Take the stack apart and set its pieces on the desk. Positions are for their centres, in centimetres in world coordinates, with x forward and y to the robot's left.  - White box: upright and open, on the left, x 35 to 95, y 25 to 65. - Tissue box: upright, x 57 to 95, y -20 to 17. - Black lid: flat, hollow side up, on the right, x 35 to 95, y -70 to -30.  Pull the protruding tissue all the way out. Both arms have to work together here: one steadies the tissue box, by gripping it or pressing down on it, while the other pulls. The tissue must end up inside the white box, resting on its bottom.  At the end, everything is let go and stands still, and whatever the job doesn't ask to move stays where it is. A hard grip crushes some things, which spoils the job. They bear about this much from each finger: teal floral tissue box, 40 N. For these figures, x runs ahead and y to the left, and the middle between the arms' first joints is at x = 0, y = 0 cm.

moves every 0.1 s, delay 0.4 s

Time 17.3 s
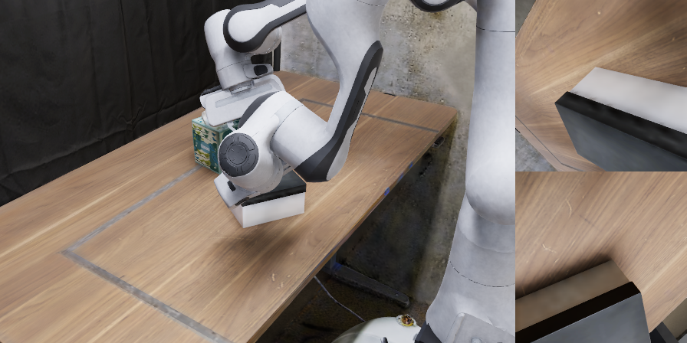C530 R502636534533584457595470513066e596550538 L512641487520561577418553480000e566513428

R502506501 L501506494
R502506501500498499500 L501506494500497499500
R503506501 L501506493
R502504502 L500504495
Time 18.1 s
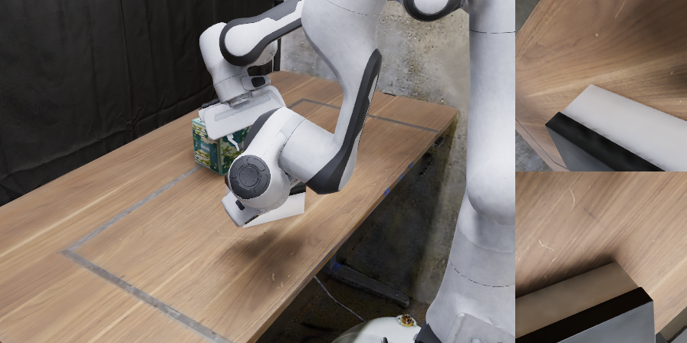C530 R503642531537583459593468518067e593554537 L514647483518560578421556475000e563514429

R502500504 L498500498
R502500503 L499500498
hold
hold
hold
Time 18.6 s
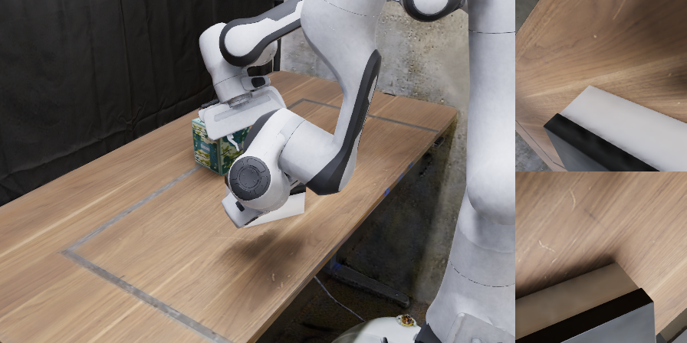C530 R503641532537583459593468518067e593554537 L514647483518560578421556475000e563514429

R505511494 L502508509
R508520489 L504514517
R509523487 L505518522
R504512493 L501510513
R503506496 L499505508
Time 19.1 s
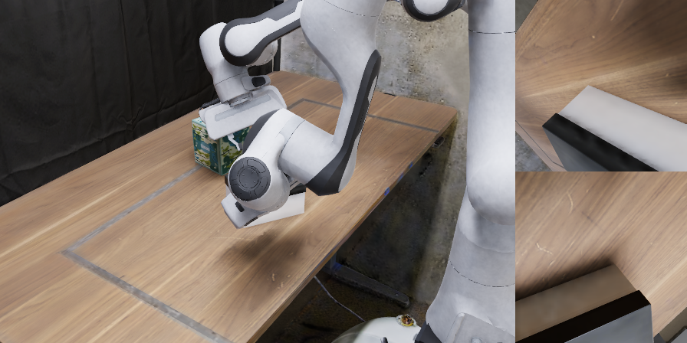C530 R504642532537583459593467518067e594554537 L514647484517560578421556475000e562515430

R503507495 L499504508
R505510492 L501506511
R503508493 L501506510
R502504495 L500504507
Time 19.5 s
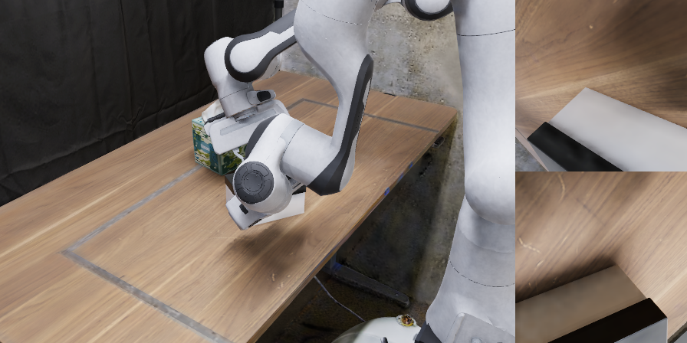C530 R506649528537583460593467518067e594553536 L515652489517560578421556475000e558518434

R501503497 L499502505
R502503495 L498501506
R502501493 L498500507
R502500492 L498501508
